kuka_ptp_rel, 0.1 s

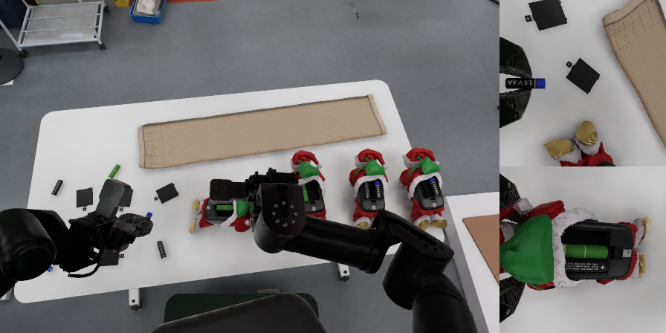R joints -50 -23 75 -108 36 78 81, 403 -39 61, 7 12 -99, 100 -2 7, 64. L joints -7 68 -21 -125 86 58 28, 374 257 71, 41 -21 -89, -43 -90 2, 13. Camera 152 -10 922, 41 -2 -91, -1 -100 1

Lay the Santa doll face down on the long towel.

R: PTP_REL {A1 3.14, A2 -1.70, A3 -4.58, A4 -0.84, A5 -2.92, A6 -4.66, A7 -1.80}
R: GRIP(64.1)
L: PTP_REL {A1 -0.57, A2 1.14, A3 -0.41, A4 -0.79, A5 -4.11, A6 -0.52, A7 -5.96}
L: GRIP(0.0)
